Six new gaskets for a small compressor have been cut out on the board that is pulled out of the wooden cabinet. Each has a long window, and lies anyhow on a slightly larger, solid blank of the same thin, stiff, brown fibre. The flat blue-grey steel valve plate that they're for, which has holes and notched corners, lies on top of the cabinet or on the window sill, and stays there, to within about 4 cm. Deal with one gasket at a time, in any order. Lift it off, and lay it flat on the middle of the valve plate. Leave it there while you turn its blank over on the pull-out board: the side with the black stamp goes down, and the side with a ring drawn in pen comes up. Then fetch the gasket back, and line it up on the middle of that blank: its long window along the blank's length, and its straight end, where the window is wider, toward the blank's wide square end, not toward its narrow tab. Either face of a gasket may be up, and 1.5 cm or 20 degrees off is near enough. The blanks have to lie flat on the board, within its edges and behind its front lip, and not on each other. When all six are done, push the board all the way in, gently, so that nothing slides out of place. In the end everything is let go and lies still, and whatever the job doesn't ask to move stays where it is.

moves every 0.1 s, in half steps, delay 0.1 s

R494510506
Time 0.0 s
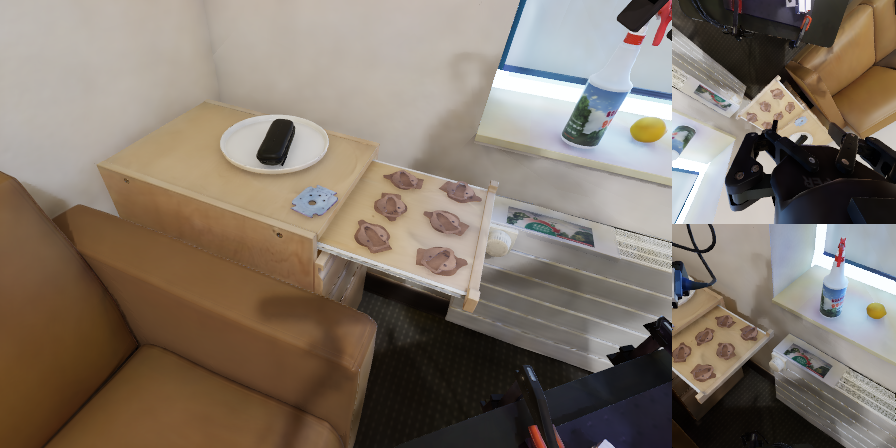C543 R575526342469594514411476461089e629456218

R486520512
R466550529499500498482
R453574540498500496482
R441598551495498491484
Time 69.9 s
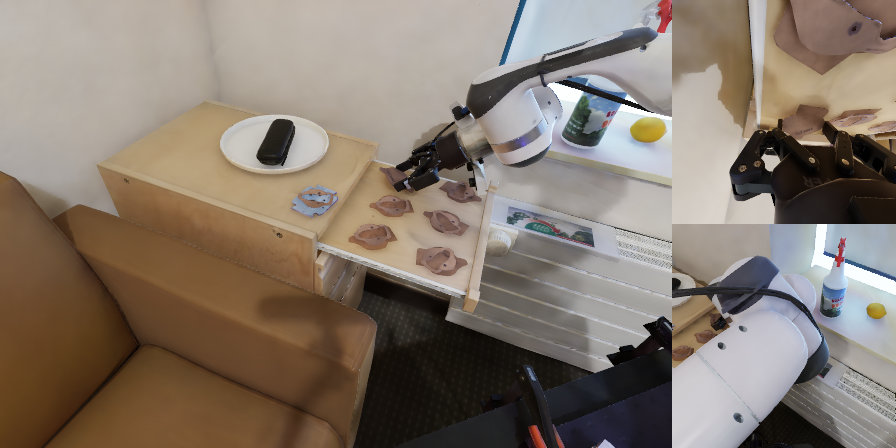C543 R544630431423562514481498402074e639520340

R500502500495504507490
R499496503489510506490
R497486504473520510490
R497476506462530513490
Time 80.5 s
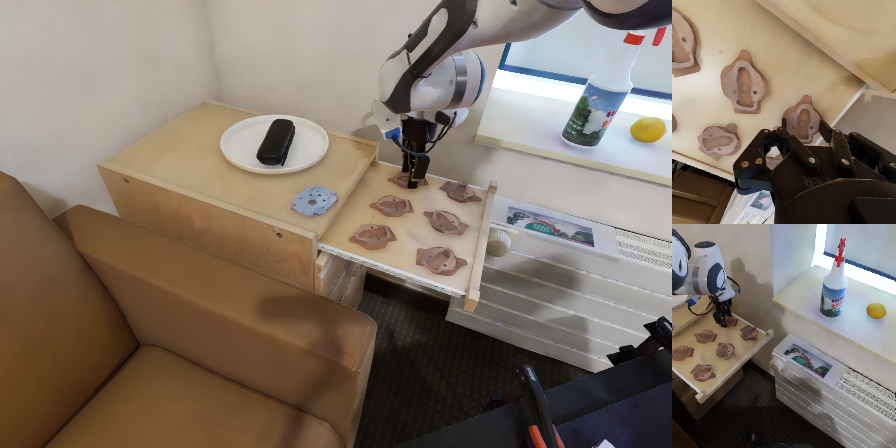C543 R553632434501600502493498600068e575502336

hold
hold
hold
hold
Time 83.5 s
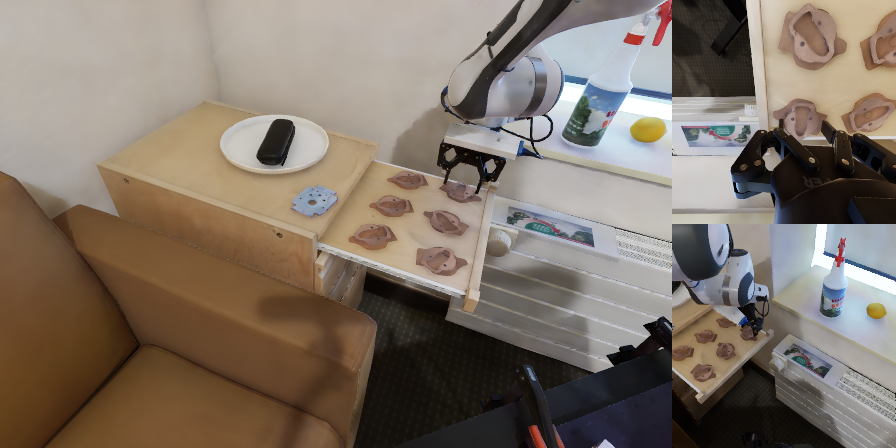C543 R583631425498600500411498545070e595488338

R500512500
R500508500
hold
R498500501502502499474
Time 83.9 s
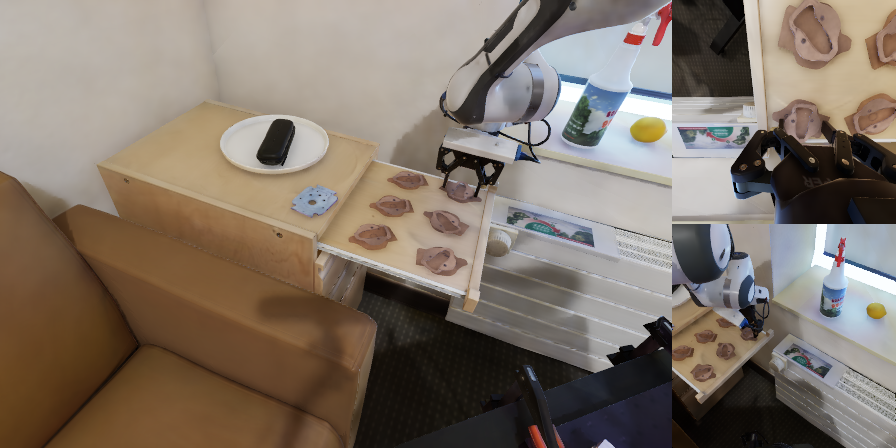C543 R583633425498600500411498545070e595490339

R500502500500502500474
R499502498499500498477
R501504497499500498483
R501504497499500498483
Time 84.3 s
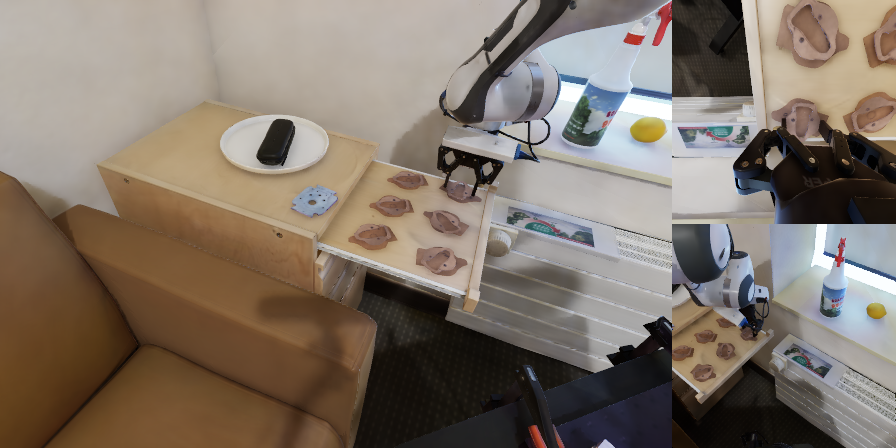C543 R583633425498600500411498546062e595489338

R501504497500500500483
R501504497
R501504497
R501504497
R501504497
R501490497
R498476496
R472448490
R445428482
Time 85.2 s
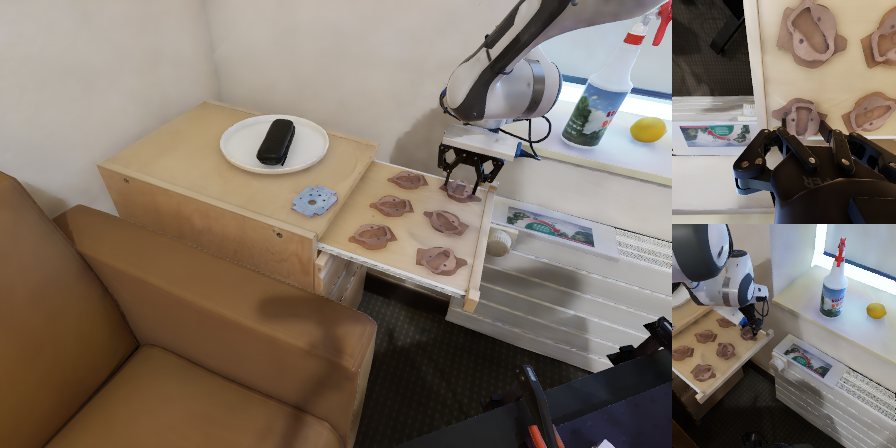C543 R582630425498600501411498546062e594487337

R404434469499498498490
R387450462499496498490
R382470461499496498490
R383472462499496498490
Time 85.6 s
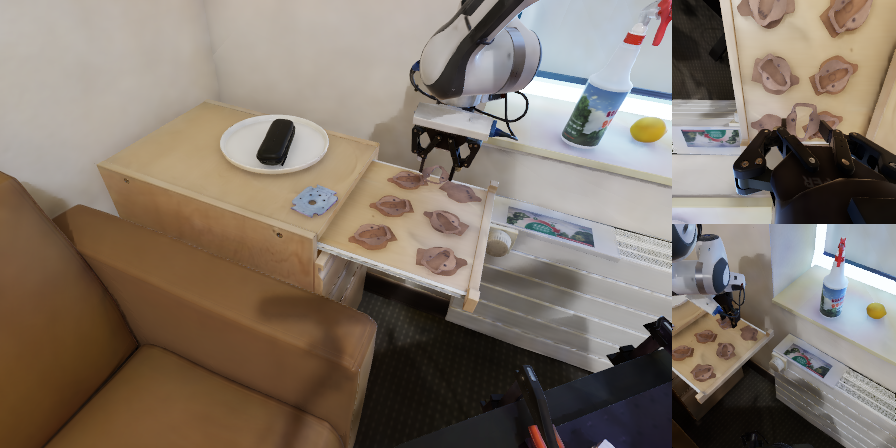C543 R561618419498600500410498543062e587479331

R384476464499494498490
R379478464
R379484464500496500490
R380486466
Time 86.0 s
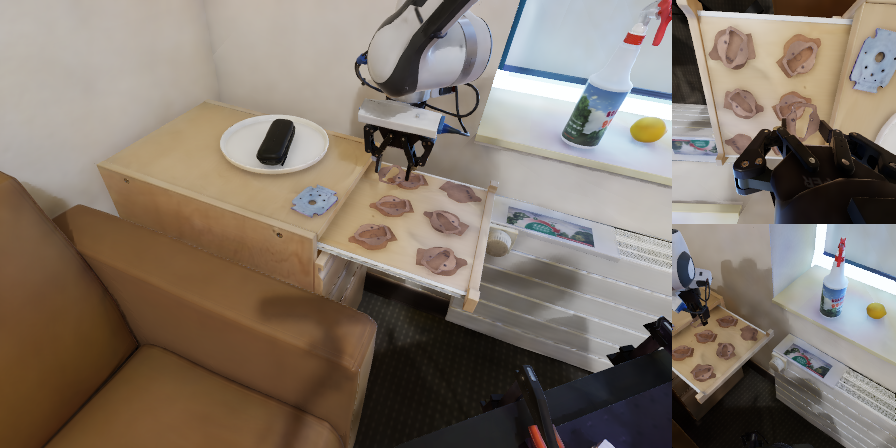C543 R531613410498600500408498539062e575479326

R378494467499496498490
R377498468499494498490
R392510471
R411522477500498500490
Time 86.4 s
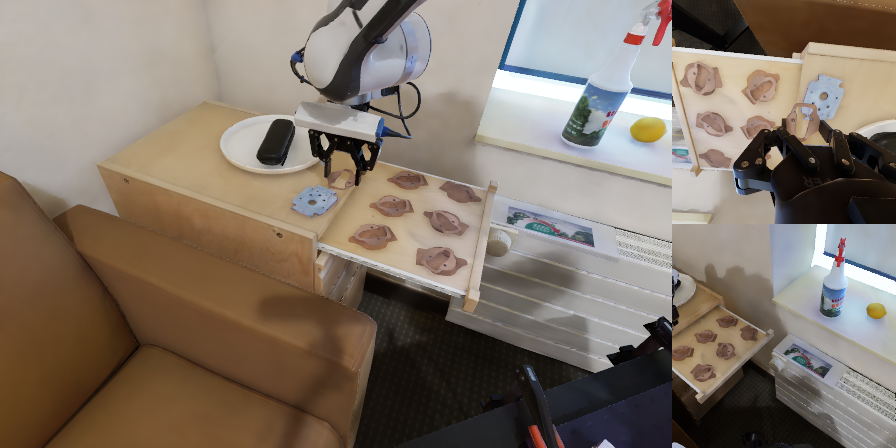C543 R508613404498600500407498536062e567482323

R446532488
R468534494
R491526500
R495518503
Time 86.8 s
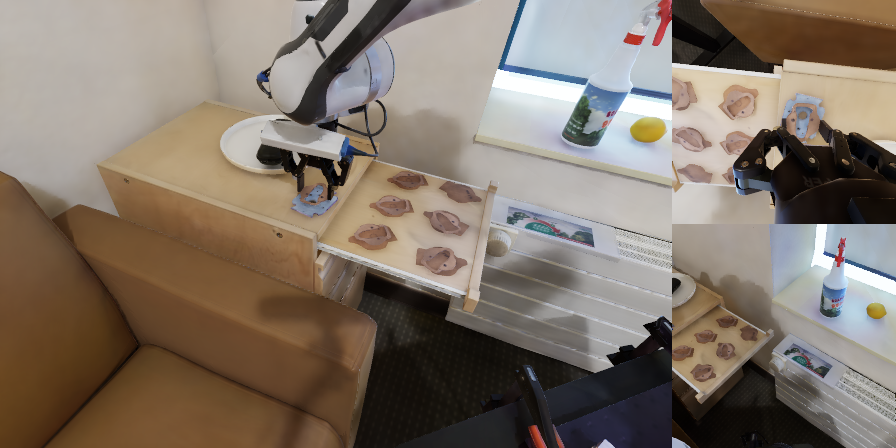C543 R498620401498600500407498535062e561490323

R498512501e489510497
R498510501
R498502501500500500514
R498496501500500500509
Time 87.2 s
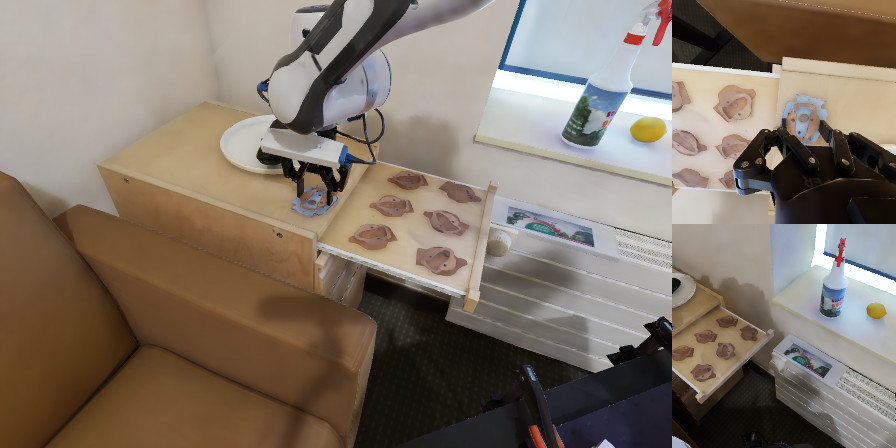C543 R497623401498600500407498536062e560492323

R501494502500500500509
R499496498
R499496498
hold
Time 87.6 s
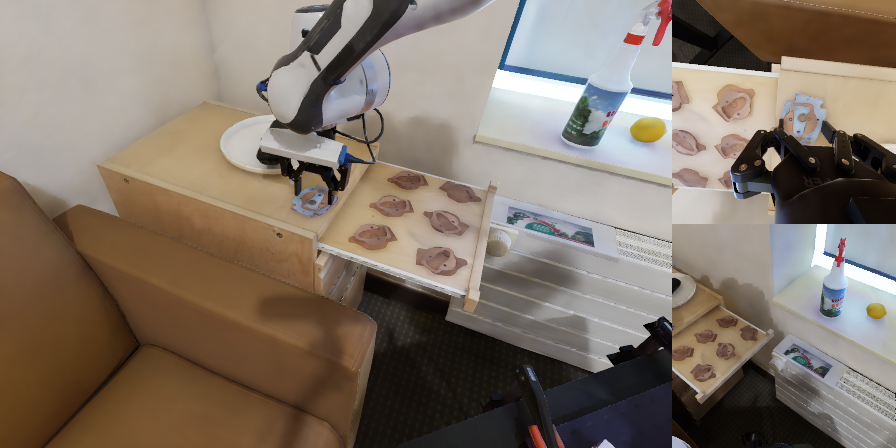C543 R497623401498600500407498536070e560492323

hold
hold
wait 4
R508492503
R516482505
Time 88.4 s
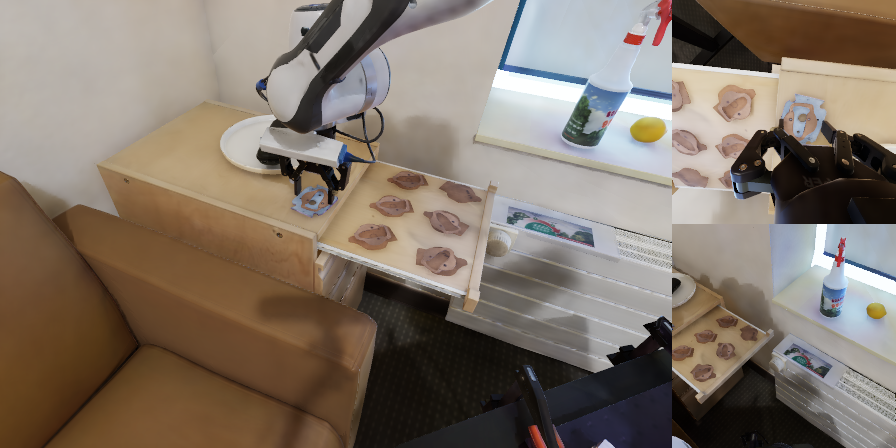C543 R497622401498600500407499536070e560492323

R549478512500490500515
R576482519500482500515
R607492527500464500512
R615496530498450501500
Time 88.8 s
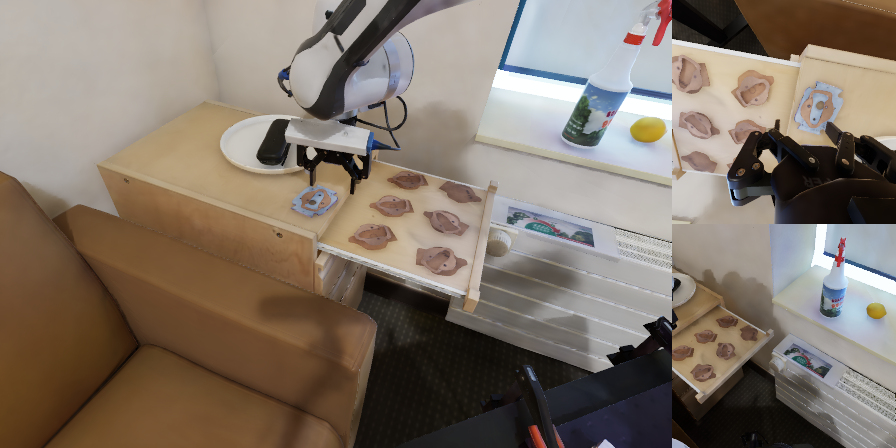C543 R512618405499600500402499520086e567485325

R620498530499446503500
R619500532499444503500
R619504528501442502500
R618506530501442502500
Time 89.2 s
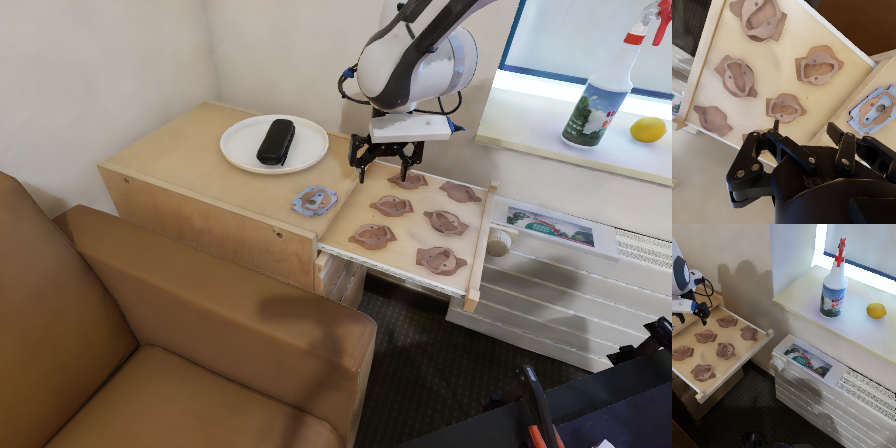C543 R536618411499600499401499483085e579481329

R619510532499444503500
R619512532499444503500
R614516532499444503500
R612522531501446502500
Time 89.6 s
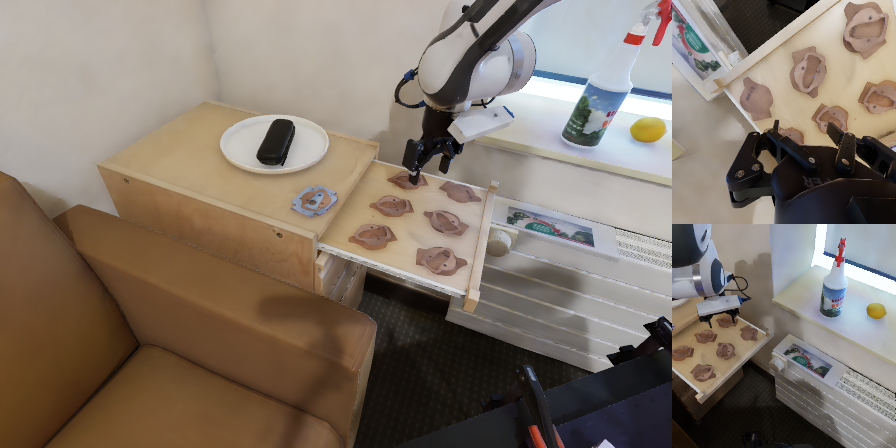C543 R565621418499600497421498439085e595480334

R595528529501462502500
R579530526501476502500
R540530515500488500500e514526513
R515528510e498522510
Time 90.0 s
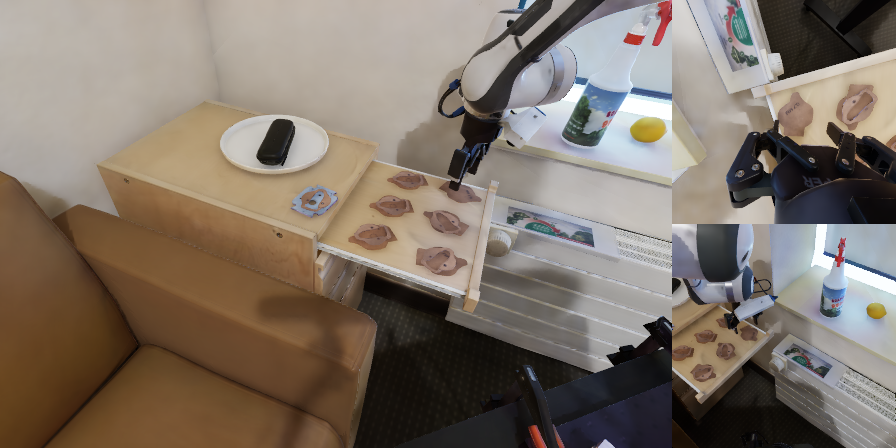C543 R582626422499600497434497425085e605483337

R494516506
R497504506
R503498505
hold
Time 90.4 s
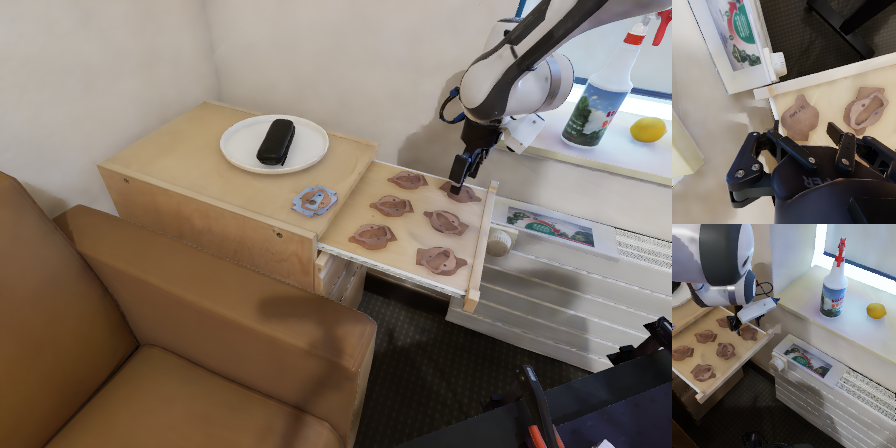C543 R583629423500600497435498424085e604486338

hold
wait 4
R498510501
R498522501
R499526503
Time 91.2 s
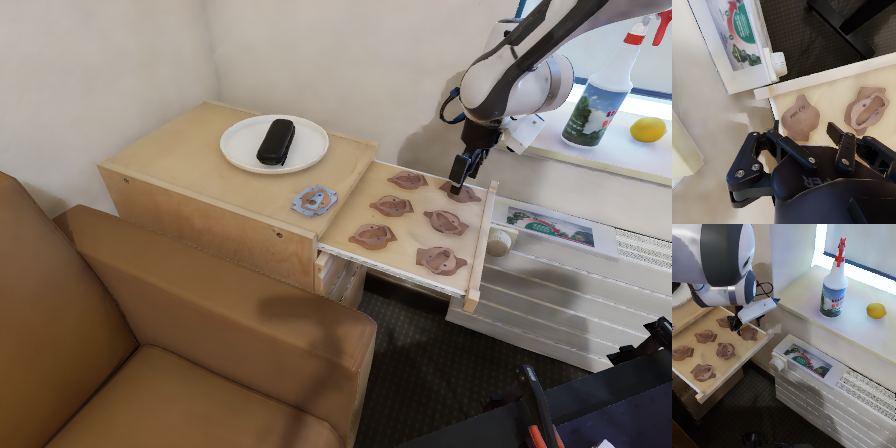C543 R583630423499600497435497424085e604487339

R500522504
R502512504
R503510501
R503508501
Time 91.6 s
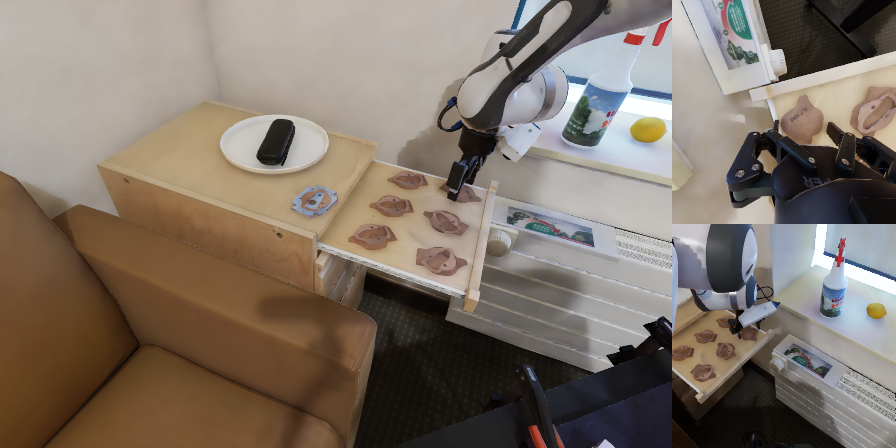C543 R583634423499600497435497424085e604490340

R501506502
R502500504502500499471
R501498502502500499471
R503498501500500500474
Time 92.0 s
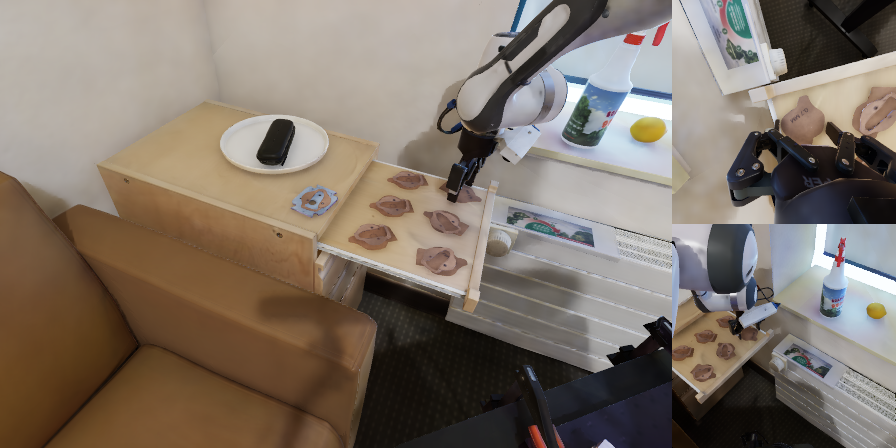C543 R582634423499600497435497424073e604490340

R502498499500502500483
R501500502502502499483
R500500500502500499483
hold
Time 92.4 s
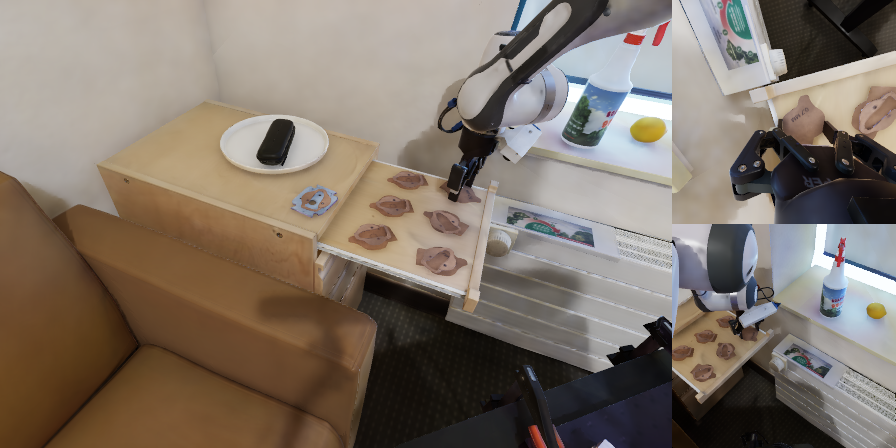C543 R583634423499600497434497425073e604490340

hold
hold
R502494499499492498490
R502490499499486498490
R499482498496470497490
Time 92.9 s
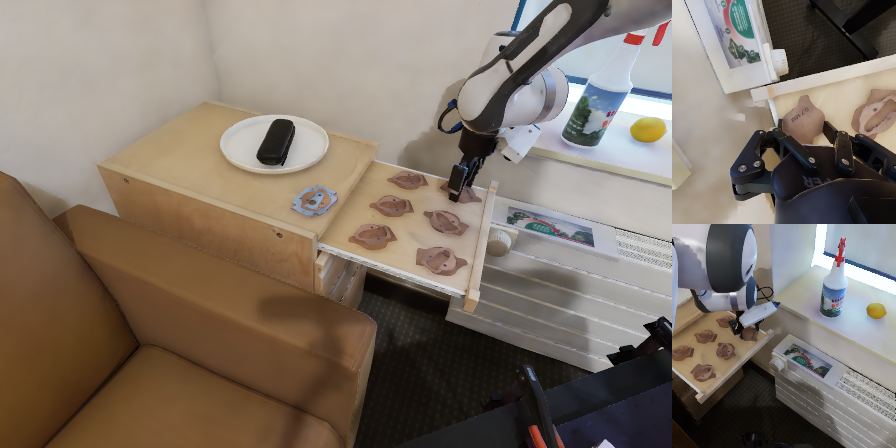C543 R583634423500600498437498422073e604490340

R499478498495454496490
R499482498492444489490
R501486502492438481490
R496498502493442474490
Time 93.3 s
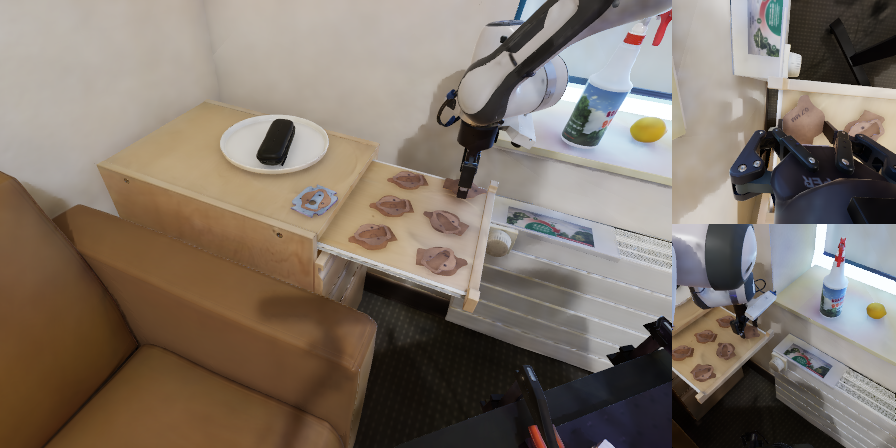C543 R583630423510599495476497403073e602488339

R496508502496448471490
R501514502497462465490
R502512504501474459490
R503506505503488455490
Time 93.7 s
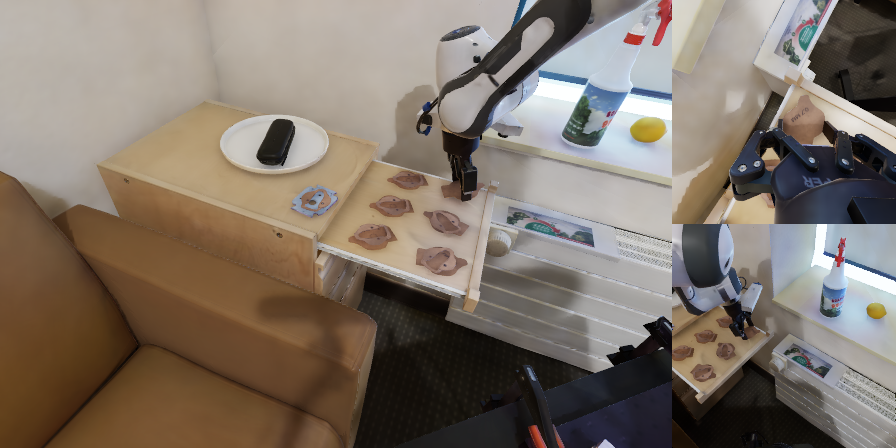C543 R584631423535593499506497400073e592492339

R499506503503498455490
R499510503503502455490
R499510503503500455490
R497506504503500455490
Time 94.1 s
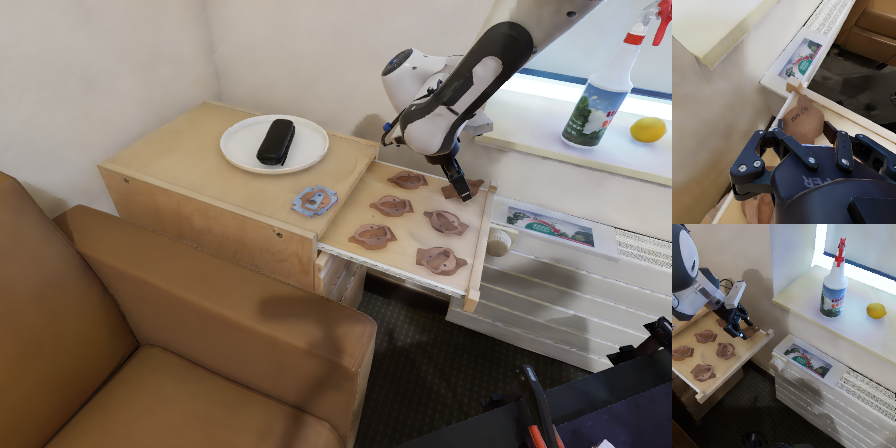C543 R584630423565576502506497400073e577502337

R496506502504500457490
R495506503503502462490
R495508503504500469490
R495510503501502481490
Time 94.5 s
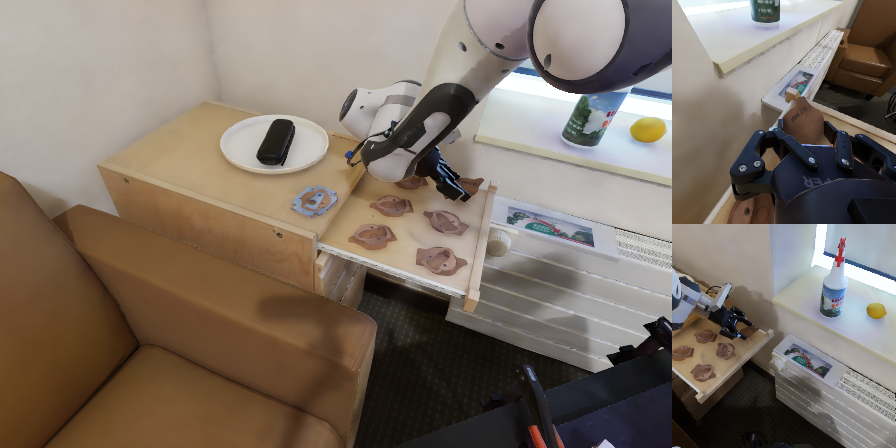C543 R584629423585553503505498400073e568517334

R495512503502500490490
R495510503509504500490
R496504505518504504490
R497490504536512508490
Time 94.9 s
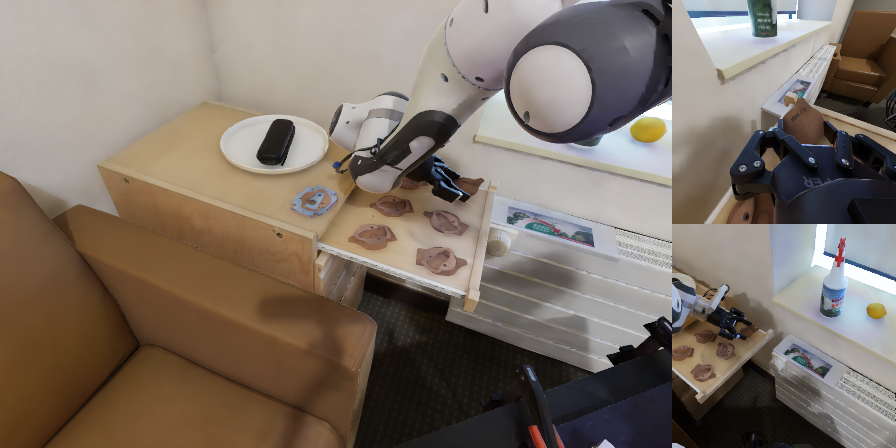C543 R584629424587549504503504400073e565521333

R499476498552520509490
R502464495566526510490
R502464495575528513490
R504468495577528513490
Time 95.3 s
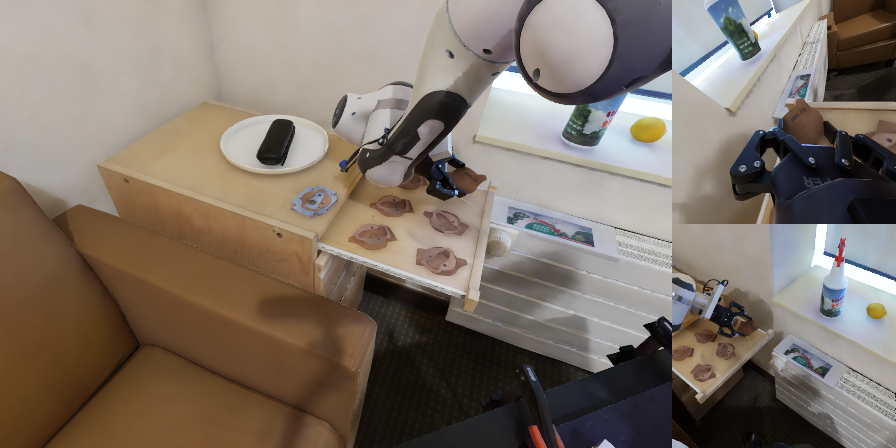C543 R584624424585551511485544411073e563513331

R505472497576530516490
R504480498577530518490
R504484500577530521490
R504490500575528522490
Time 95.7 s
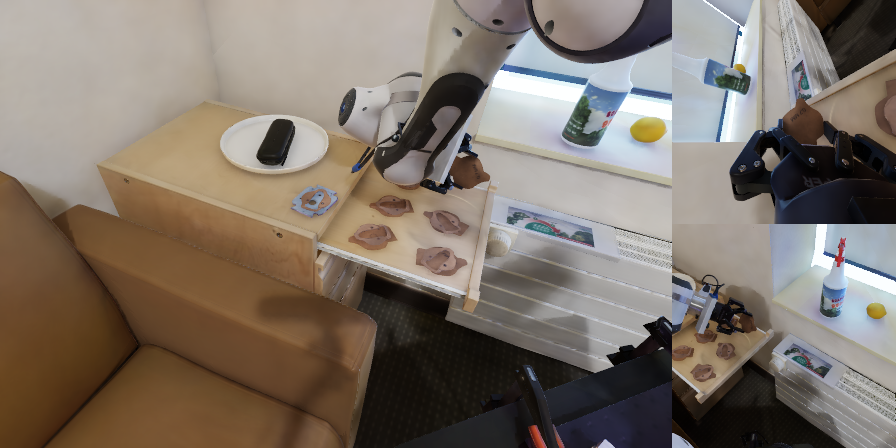C543 R585617425582552524458583464073e558502326

R503496501576528523490e466490466
R503502501577528525490e464500467
R500506500575528526490
R501510502574528529490
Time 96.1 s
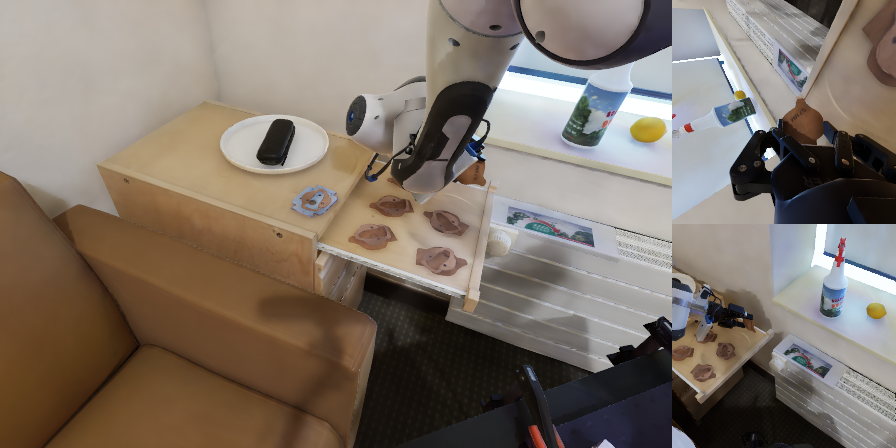C543 R585617425579550536440577524073e552501320

R504510507573528531490
R503510505572528534490
R500510504572528534490
R500510504564524532490
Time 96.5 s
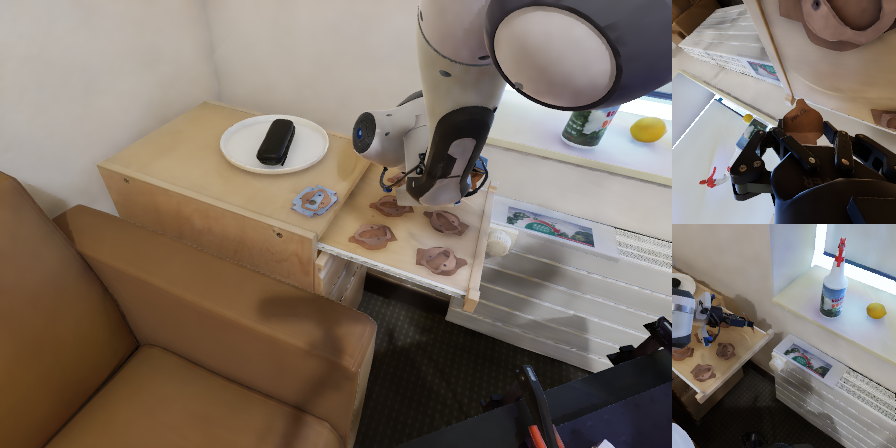C543 R586619427575547546437533570073e547504315

R502510504555520527490
R500510500537512519490
R495510498521506509490
R486514491509504504490
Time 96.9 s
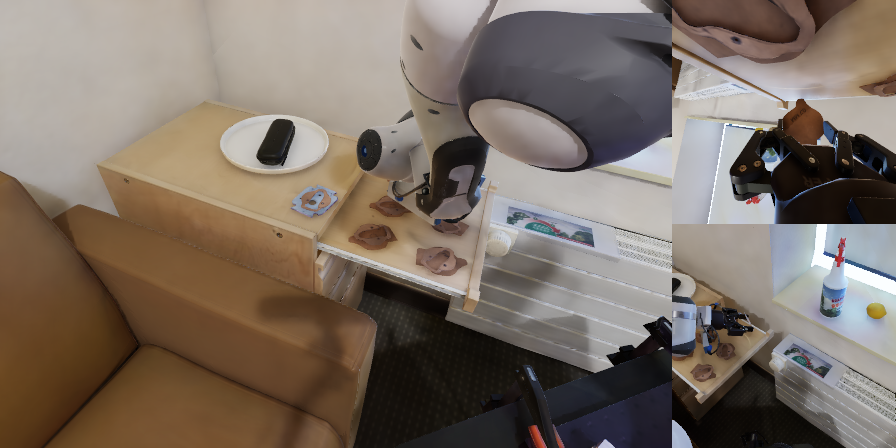C543 R585621427574544552442501581073e542509310

R483514489
R477520487497500506490
R475524484494500510490
R473532483486500521490
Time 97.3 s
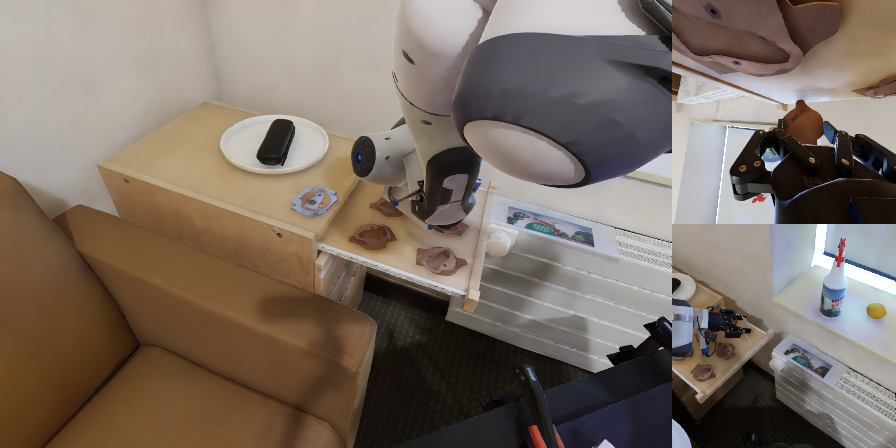C543 R583621426573544551443500582073e542508310

R469538480481500528490
R473542483478500535490
R479542486476498535490
R485542488476498535490
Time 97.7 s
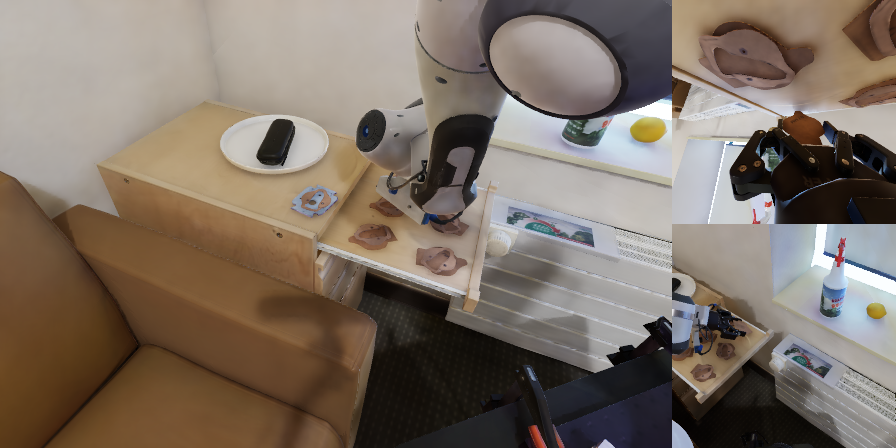C543 R578625423564562545443500582073e547501313

R489540492478500535490
R497530495483502523490
R501524497489500513490
R500514496496500505514
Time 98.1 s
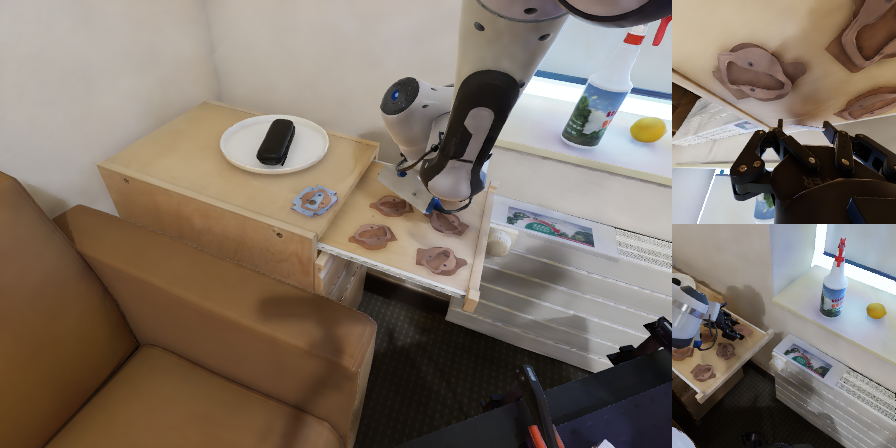C543 R576630422550579536443499582073e556494321

R497506495499500503512
R497504495498500501512
R498502496498500501505
hold
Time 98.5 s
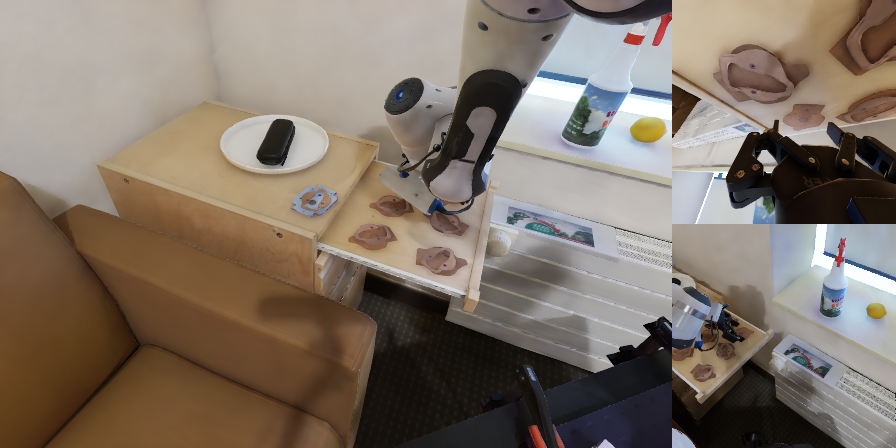C543 R576631421549580536442499582085e557494322

hold
hold
hold
hold
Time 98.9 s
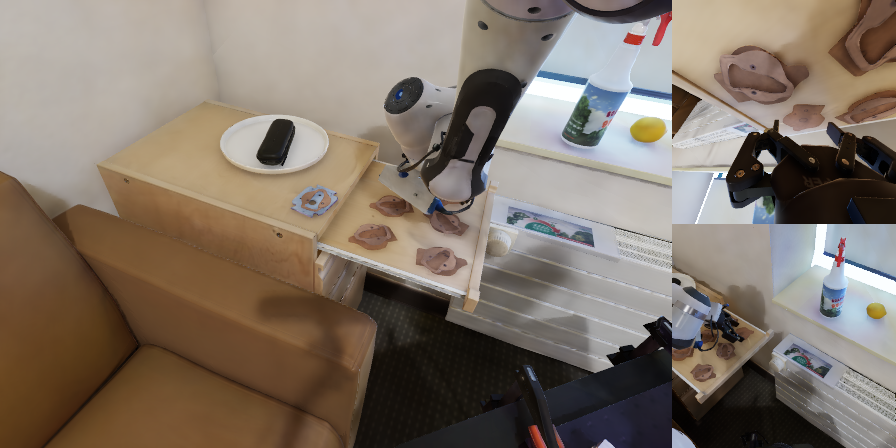C543 R576631421549580535442499582085e557493322

hold
R500488500
R498476501
R478452493496498502487
R459438486495496503487
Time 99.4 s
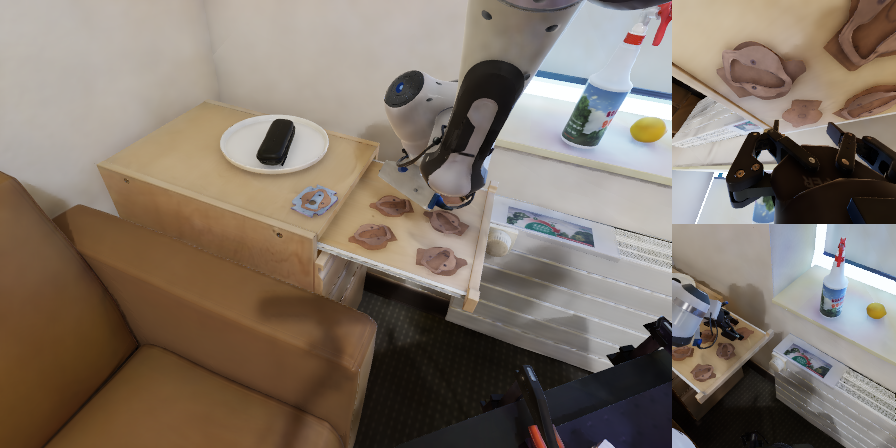C543 R574626421548580535442500581083e559489321

R422444476484488508489
R400462469475480513500
R387482467469478519500
R388486471469476519500
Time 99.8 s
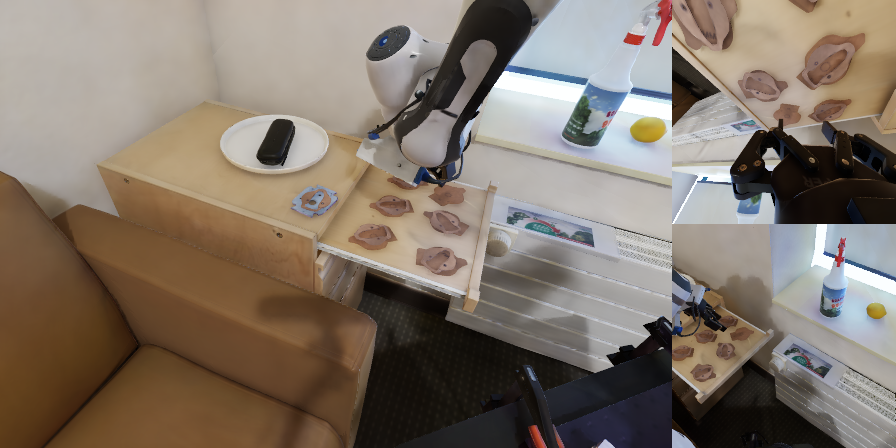C543 R557617416539588529433505574072e562480319

R382492470470474520500
R379494469473474521500
R380500466474472523500
R379502469475472522500
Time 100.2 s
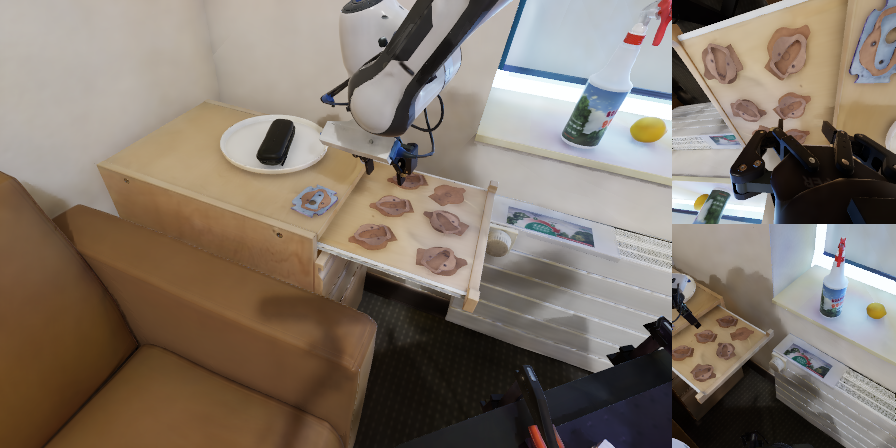C543 R531614409520597515419508557072e568479321

R383508471478474523500
R387510474480474522500
R406516477486482516500
R420522481492490511500
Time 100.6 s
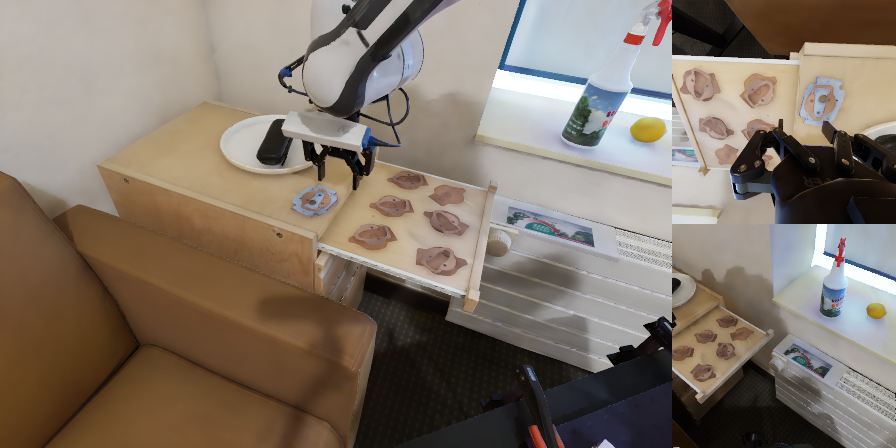C543 R505615402501600501408500539072e568485325

R451528488497494504500
R477530494
R499518503
R502508504
